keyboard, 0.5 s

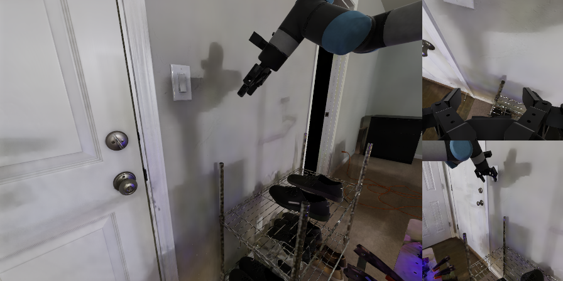R 120 -8 582, -53 77 35, 51 -4 86, 85. Camera 466, -1 26 97, 100 4 0

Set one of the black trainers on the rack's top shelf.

> d6 f14 w13 k1 e1 l1
